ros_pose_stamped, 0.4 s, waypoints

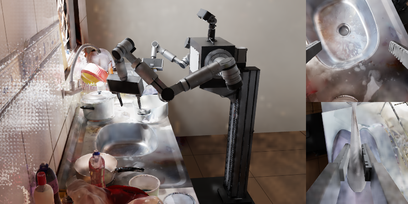R 283 -575 118, 17 62 -76, 97 -25 2, 15. L 467 303 253, -18 -38 -91, -90 43 0, 90. Camera 519 1838 828, -10 -93 -34, -99 10 0
right_pose: {position: {x: 0.2828, y: -0.5753, z: 0.1178}, orientation: {x: -0.740, y: -0.577, z: -0.277, w: 0.205}}
right_gripper: {position: 0.0153}
left_pose: {position: {x: 0.4669, y: 0.3029, z: 0.2528}, orientation: {x: 0.521, y: -0.826, z: 0.116, w: 0.182}}
left_gripper: {position: 0.0904}

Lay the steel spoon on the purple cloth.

right_pose: {position: {x: 0.2714, y: -0.6435, z: 0.0652}, orientation: {x: -0.744, y: -0.575, z: -0.273, w: 0.203}}
right_gripper: {position: 0.0000}
left_pose: {position: {x: 0.4669, y: 0.3029, z: 0.2528}, orientation: {x: 0.522, y: -0.825, z: 0.116, w: 0.182}}
left_gripper: {position: 0.0920}
